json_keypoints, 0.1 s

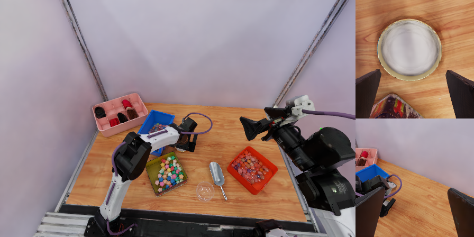R 281 -200 463, 89 45 9, 44 -89 10, 91. L 405 25 32, 46 -9 -88, -21 -98 -1, 91. Camera -92 31 849, 66 3 -75, 7 -100 2
{"right": {"points": [174.4, -253.9, 452.5, 256.9, -150.7, 457.3, 305.7, -250.0, 468.1]}, "left": {"points": [350.1, 35.8, 138.2, 393.9, -28.9, 31.6, 417.0, 79.3, 33.0]}}

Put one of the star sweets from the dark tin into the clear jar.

{"right": {"points": [174.5, -253.9, 452.6, 257.0, -150.7, 457.5, 305.7, -250.1, 468.3]}, "left": {"points": [362.4, 36.7, 127.9, 405.9, -29.3, 22.0, 430.0, 78.8, 22.4]}}
